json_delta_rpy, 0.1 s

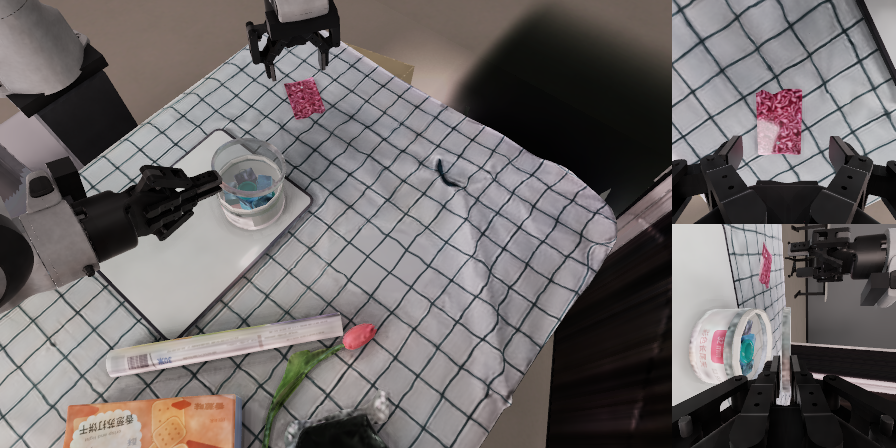R 475 257 115, 17 95 -27, 5 27 96, 9. L 389 515 75, 0 -1 -100, -52 -85 1, 76. Camera 808 142 621, -30 33 -90, 75 67 0

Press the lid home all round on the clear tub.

{"right": {"position": {"x": 0.1, "y": 0.4, "z": -1.3}, "rotation": {"roll": -0.2, "pitch": 0.0, "yaw": 0.0}, "grip": 0.00}, "left": {"position": {"x": 0.0, "y": -0.4, "z": -0.3}}}
